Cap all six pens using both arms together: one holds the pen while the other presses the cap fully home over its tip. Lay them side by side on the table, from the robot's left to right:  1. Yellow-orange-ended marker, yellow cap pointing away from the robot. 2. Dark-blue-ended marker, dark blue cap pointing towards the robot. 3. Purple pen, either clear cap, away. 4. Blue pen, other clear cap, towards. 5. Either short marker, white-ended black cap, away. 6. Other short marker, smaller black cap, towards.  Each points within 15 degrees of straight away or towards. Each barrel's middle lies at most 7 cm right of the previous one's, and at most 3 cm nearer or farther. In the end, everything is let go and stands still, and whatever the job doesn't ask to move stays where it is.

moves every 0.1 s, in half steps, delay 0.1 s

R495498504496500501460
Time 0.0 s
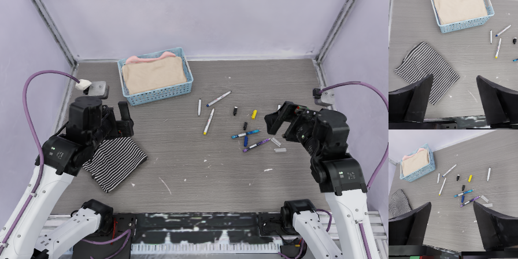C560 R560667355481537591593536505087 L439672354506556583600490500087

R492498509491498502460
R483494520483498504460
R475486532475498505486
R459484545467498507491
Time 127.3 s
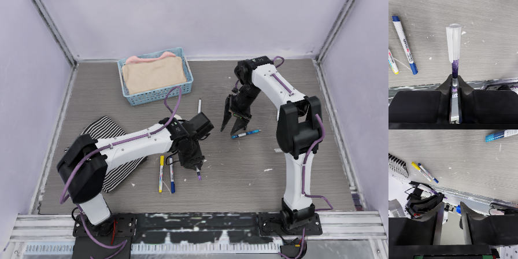C560 R526708365460587472590533472034 L498718336517597515596480518008

R554516549506554464500 L425552482476532536493
R555516550507556465500 L435560485478526529493
R557518549508556467500 L449558486482518523493
R560520549508556467500 L458554488487512516493
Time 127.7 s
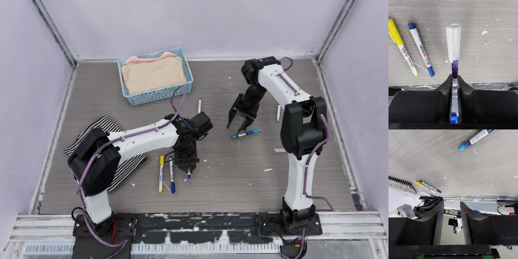C560 R532711368469592478586517452034 L491724335506600505600494506008

R561520551511558467500 L464542488490506513493
R562520552511558467500 L467532489492504512493
R562522552513558468500 L472522492493502511493
R564522554514558467500 L472520492495500510493
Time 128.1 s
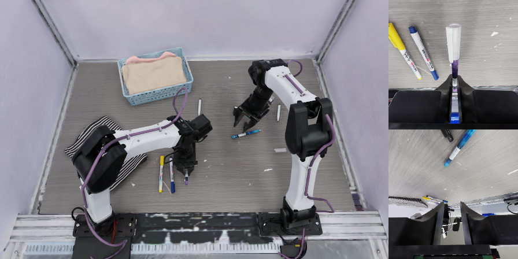C560 R539714371478596483573505432034 L490727334503600503600496502008

R565526552515558469500 L472520492493500511493
R567528551515558469500 L471520490493500511493
R568532553517558470500 L474518491493500511493
R567532551518556472500 L479512491494500508493
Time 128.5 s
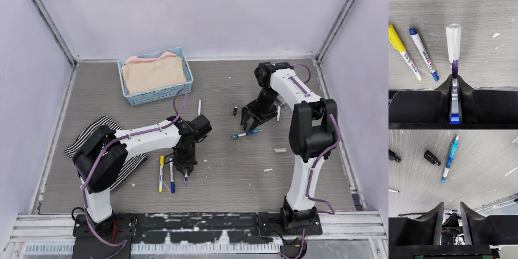C560 R546718374487598488555497417034 L489729334503600502600497502008

R553524547519544476500 L486504493497500505493
R545522543519536479500 L490500495
R538518541519528482500 L493498495
R538520539517526486500 L496498498
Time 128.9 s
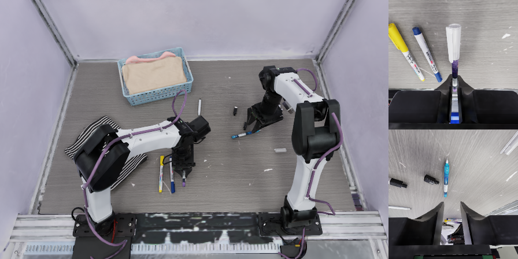C560 R551723376494599491539494408034 L487730333500600500600500502008

R535518536515522487500
R534512534515518487500
R530510532514514488500 L500496503
R525512529514510491500 L501498504
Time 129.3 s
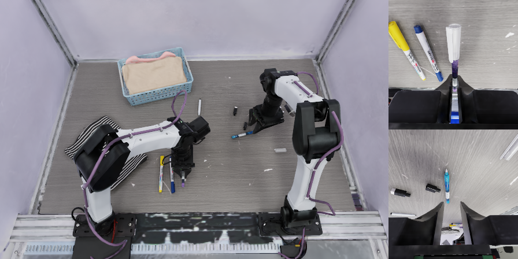C560 R553726377497600493532495405034 L486730333499600500600501502008

R523516528514510491500 L501498504
R522518526512508492500 L503498503
R523512528512508492500
R522506529512508492500 L503498503
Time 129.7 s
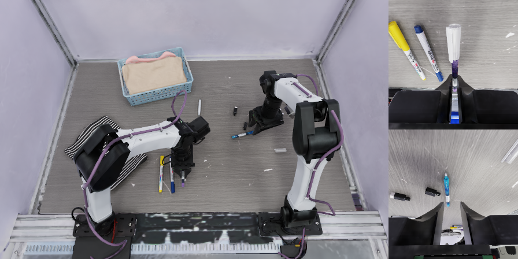C560 R554729377497600494531495405034 L486730333499600500600501502008

R523504528511508491500 L503498503
R522502526511508491500 L501498502
R522502523509506492500 L501498502
R522502523509506492500 L501498502
